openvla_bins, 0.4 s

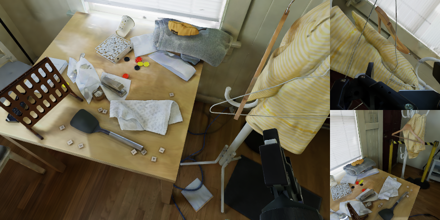R 199 62 377, 19 -73 66, -55 -63 -55, 88. Camera 868, 1 -52 -85

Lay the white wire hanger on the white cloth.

132 108 143 129 128 128 186
